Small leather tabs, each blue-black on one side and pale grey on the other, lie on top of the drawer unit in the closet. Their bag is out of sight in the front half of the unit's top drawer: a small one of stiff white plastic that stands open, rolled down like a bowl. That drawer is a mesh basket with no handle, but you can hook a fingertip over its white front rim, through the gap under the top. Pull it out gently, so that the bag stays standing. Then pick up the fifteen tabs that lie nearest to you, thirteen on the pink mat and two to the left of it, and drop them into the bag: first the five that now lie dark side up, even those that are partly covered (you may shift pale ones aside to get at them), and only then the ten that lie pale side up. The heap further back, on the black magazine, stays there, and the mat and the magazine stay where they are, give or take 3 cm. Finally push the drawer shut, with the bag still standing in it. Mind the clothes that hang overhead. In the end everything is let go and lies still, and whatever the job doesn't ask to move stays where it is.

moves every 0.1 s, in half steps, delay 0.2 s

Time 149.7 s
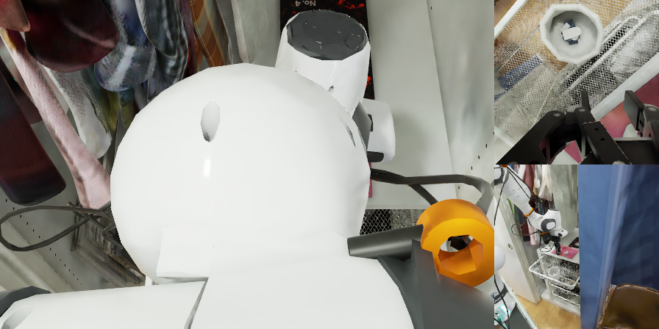C564 R517705336499600497431501573040e497560253

R514556576501522498500
R504542548500512500500
R499526532499506502500
R498514523
R495510520
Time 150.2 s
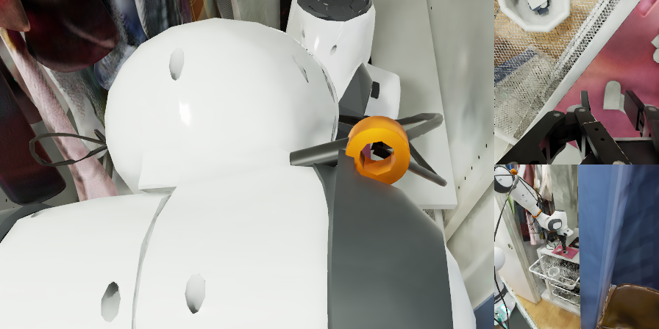C564 R522710350502600499443502582040e494568264

R497510516
R497512512
R499510508
R500508504
hold
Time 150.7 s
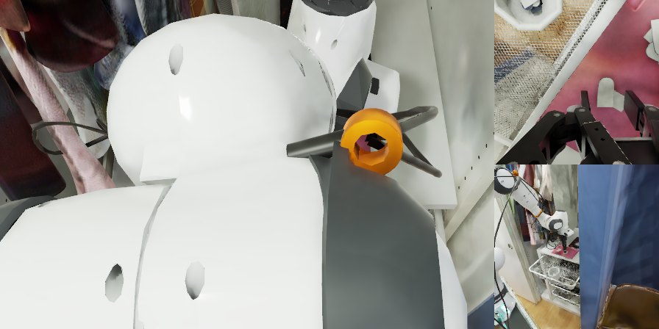C564 R521711353501600500445501583040e494570266

hold
hold
R499496497
R499496497
R499496497
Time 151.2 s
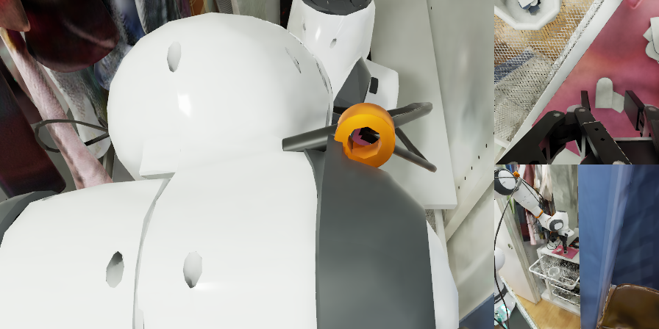C564 R521712353501600499445501583040e494571267

R499496497
R499496497
R499496497
R499496497
R499496497
R499496497
R499496497
R499496497
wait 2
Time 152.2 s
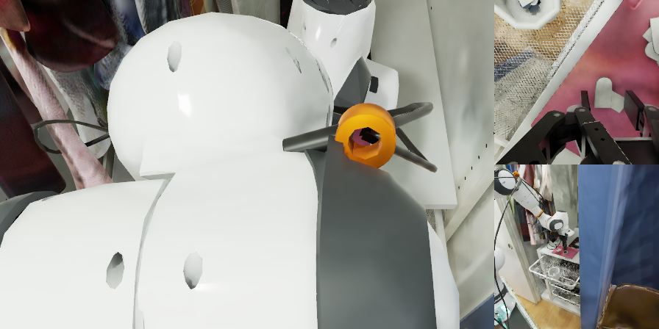C564 R521712353500600499444501583040e494571267

R502500496
R502502496
R502502496
R502510501500502500494
R502518505500502500494
R501524507501500498495
R501530507
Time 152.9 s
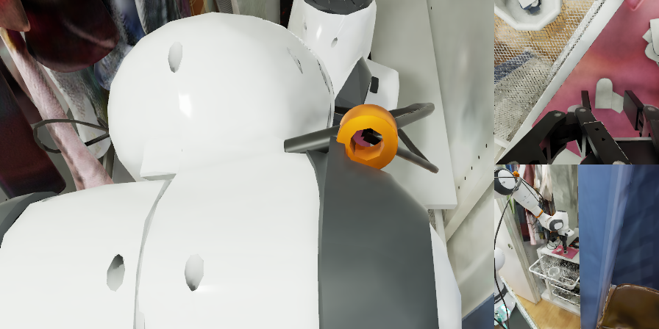C564 R521712353500600499445501583036e494571267

R500532509
R502532510
R503530512
R504528515
R505526518
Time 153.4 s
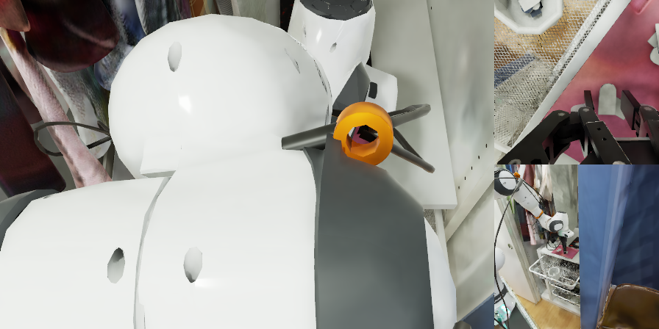C564 R521714352499600498445502583034e494572267

R504526520
R505522522
R505520522
R505518522505500498500
R505518522505500498500
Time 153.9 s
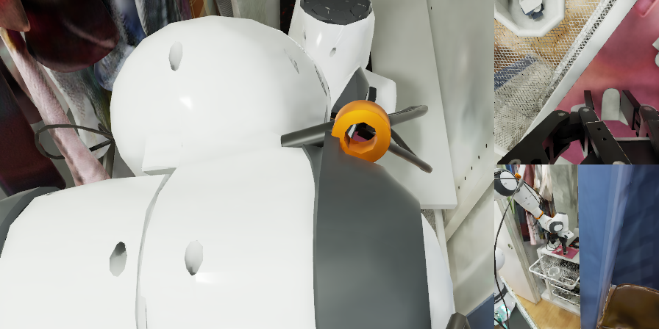C564 R520716351499600497445502583034e494572268

R507518523506500496500
R506516520
R504512515
R500508511
R500504509
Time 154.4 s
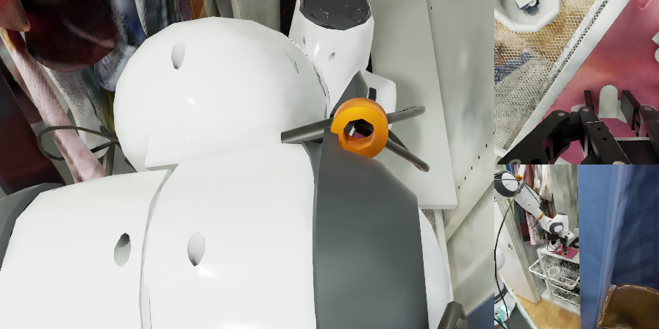C564 R521717353500600499445501583034e494573269

R499506506
R500506504
R501504503
R501504503
R501506503500500500466
R501506503500500500466
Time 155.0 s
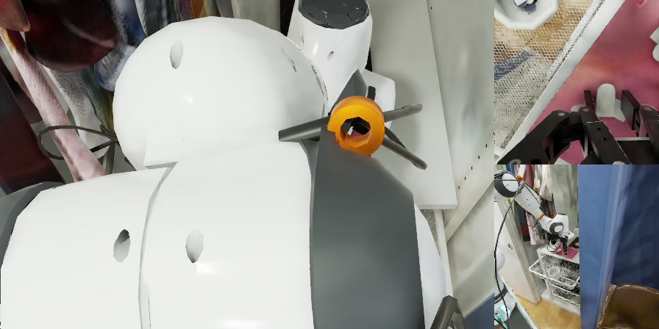C564 R521717354500600500444501583034e494574269

R502506501500500500469
R505508494498500499478
R503508493498500499483
R503508493498500499483
R503508493498500499483
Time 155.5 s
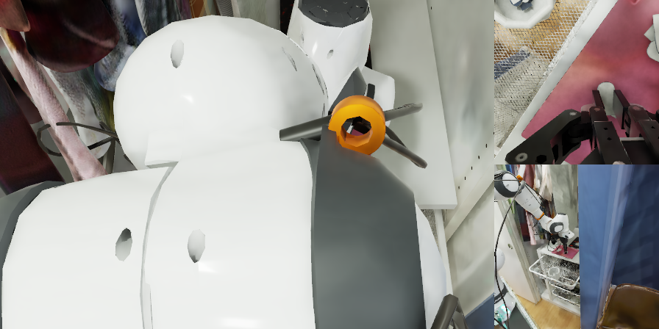C564 R521717355500600500445500583017e494573269

R503508493
R503508493
R503508493
R500480485
R499450478
R487440426494490499490
R476432373491480500490
R461446320486470502490
R453460290485462504490
R456506298487456505490
R462548313487452505490
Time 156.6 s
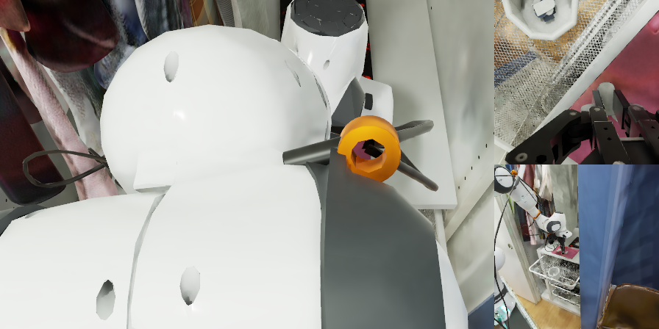C564 R519713344501600497437503578017e494568264

R473598360487452505490
R482634404487454505490
R493626444487460505490
R503610469488464503490
R506566487493476501490
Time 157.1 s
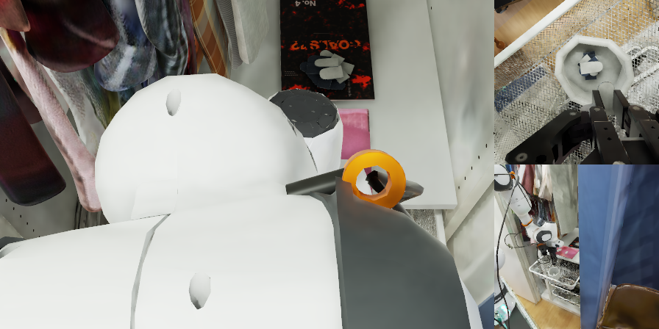C564 R512727318500599489418506557017e494566261

R504528502497486501490
R500502504499494502490
R498488504
R498486499
R498486495
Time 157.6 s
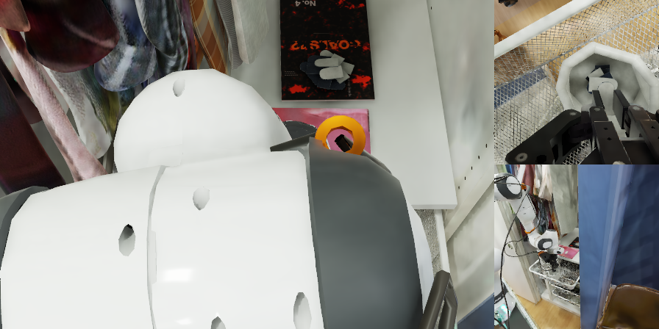C564 R513739316502599485411508546017e493575270

R499486493
R499488493
R497488492
R498488490
R497492488
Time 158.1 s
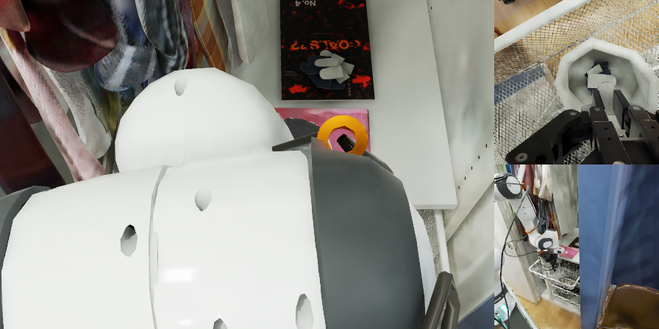C564 R513739317501599485411508545017e493575270

R499494488
R500496491
R502498496
hold
hold
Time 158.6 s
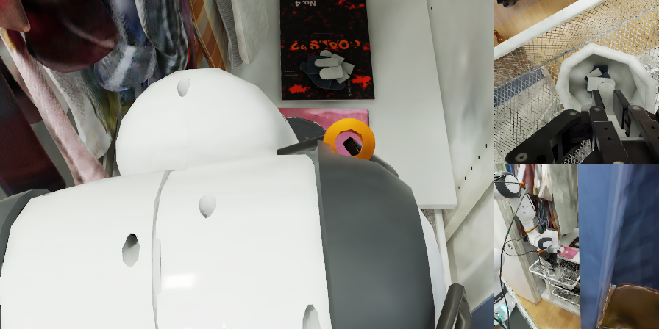C564 R512737315500599485411507545017e494573269

hold
hold
R502502501500500500514
R502502501500500500513
R500474500500498500513
R499446502502494501506
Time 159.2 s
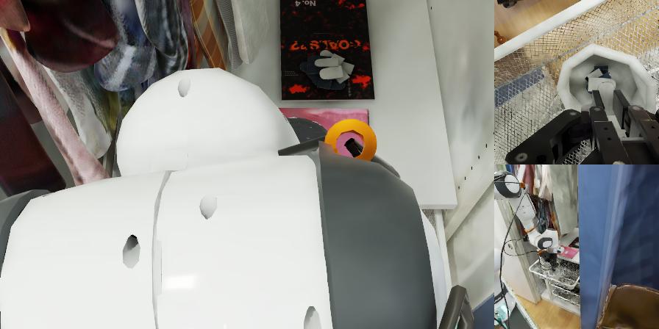C564 R513737315500599484411507545021e494573268

R500394504504484500500
R499350506506476501500
R501338536510468502500
R504342563512462503500
R516390604514458504500
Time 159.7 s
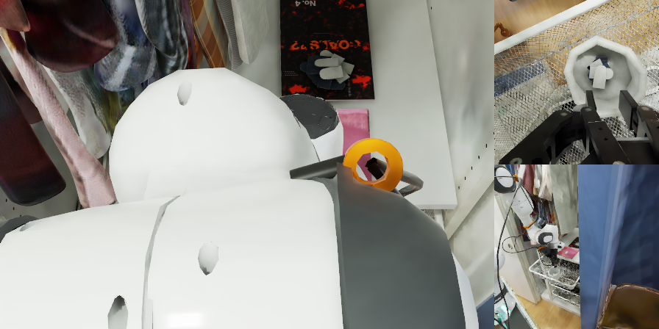C564 R514725318501599486408506538030e495566262

R528438636513456501500
R539488665512456499500
R543522680511456496500
R534550656508462497500
R521566628505466498500
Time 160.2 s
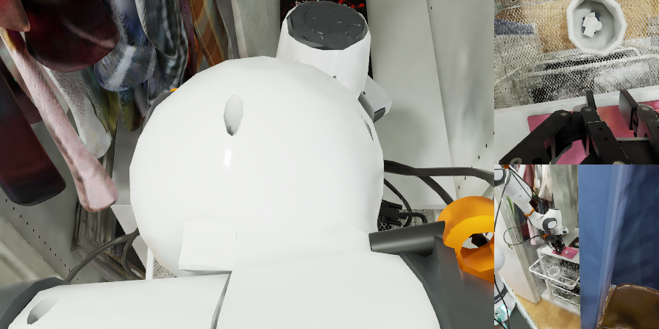C564 R518704338499600496401500514030e499560253

R508560585503478499500
R499546555501488498500
R492530536502494501500
R490518526
R490514522
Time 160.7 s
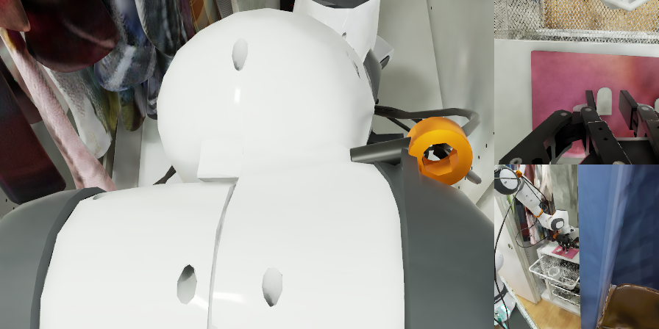C564 R522710354501600499400501498030e500569265

R494514519
R494516517
R497514512
R499510508
R500504504
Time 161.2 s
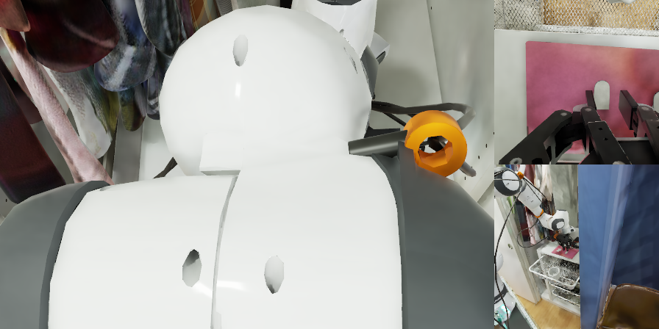C564 R521711356500600500400500497030e500570267

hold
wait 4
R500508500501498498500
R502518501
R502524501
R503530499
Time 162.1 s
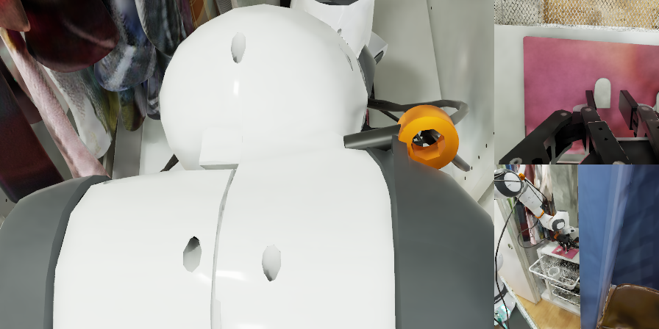C564 R521712357500600500400500496030e500572268

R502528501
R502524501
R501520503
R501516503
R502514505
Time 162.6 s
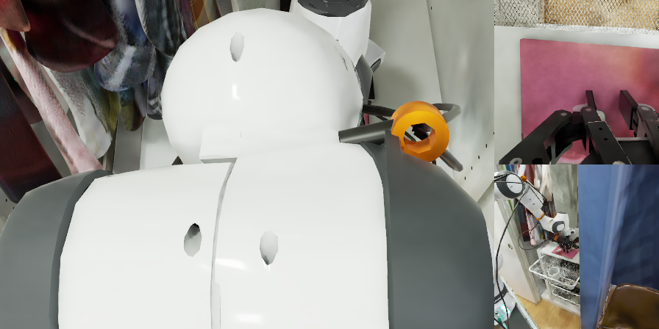C564 R521716356501600500400501496030e500573270

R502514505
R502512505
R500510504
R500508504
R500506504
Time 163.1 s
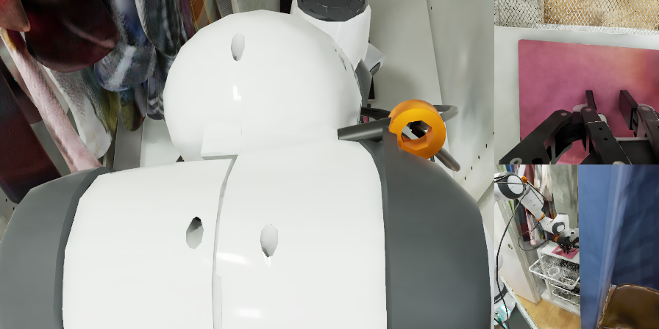C564 R522717356501600500400501496030e500574270

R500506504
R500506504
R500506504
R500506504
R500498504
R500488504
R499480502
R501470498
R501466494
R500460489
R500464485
